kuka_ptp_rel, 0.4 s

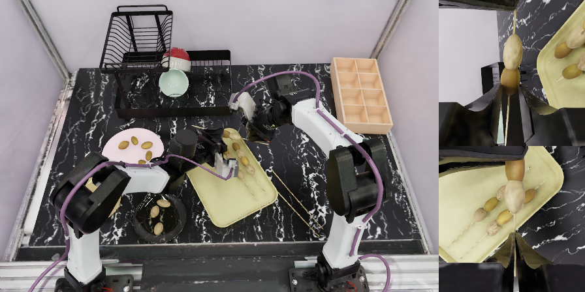R joints 14 107 84 -43 -33 -50, 387 -129 130, 20 61 -76, 95 -30 1, 1. L joints -41 112 54 40 12 78, 406 -41 120, 57 -76 -30, -39 7 -92, 21. Camera -151 -25 956, 53 -1 -85, -4 -100 -1

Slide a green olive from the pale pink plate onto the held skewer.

R: PTP_REL {A1 -0.06, A2 0.11, A3 -0.15, A4 0.45, A5 -0.44, A6 0.33}
R: GRIP(0.0)
L: PTP_REL {A1 -0.04, A2 0.06, A3 -0.06, A4 0.32, A5 -0.16, A6 0.01}
L: GRIP(18.4)
